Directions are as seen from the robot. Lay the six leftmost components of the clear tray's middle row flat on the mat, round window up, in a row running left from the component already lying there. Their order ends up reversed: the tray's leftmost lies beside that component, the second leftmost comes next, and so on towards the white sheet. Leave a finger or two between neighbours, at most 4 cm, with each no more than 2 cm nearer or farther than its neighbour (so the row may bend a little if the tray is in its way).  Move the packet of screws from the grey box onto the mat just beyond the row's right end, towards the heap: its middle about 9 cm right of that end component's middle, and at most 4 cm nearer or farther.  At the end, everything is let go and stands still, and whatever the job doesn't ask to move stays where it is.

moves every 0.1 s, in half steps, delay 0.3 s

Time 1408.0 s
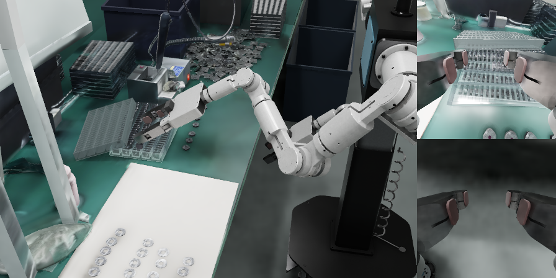C536 R577900771427567515520499598101e710772723 L440775641419556514514495599101e566749561 E500528

hold
L498504500
L496506499
L496504499
hold
L498500500
L496500501
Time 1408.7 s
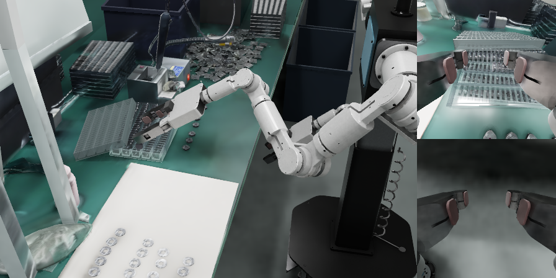C536 R577900771427567515520499598101e710772723 L440775641418556514514495599101e566749561 E500528

L496502501
L496502501
L496502501
hold
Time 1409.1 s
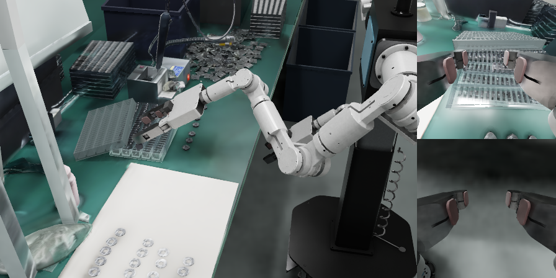C536 R577900771427567515520499598101e710772723 L439775641418556514514496599101e566749561 E500528

L496502503
L496502501
hold
hold
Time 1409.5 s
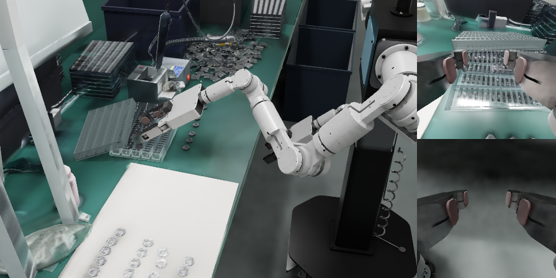C536 R576900771427567515520499598101e710772723 L438776642418556514514496599101e566749561 E500528

L502500500
L504498499
hold
hold
L498502500
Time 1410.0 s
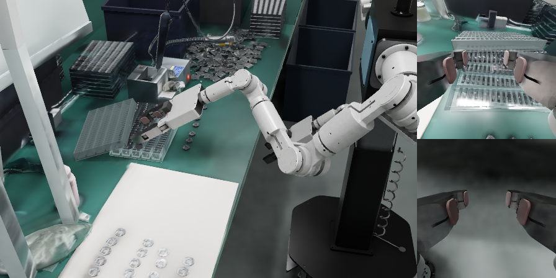C536 R576900771427567515520499598101e710772723 L438776642418556514514495599101e566749561 E500528

L496502501
hold
hold
hold
L502498500
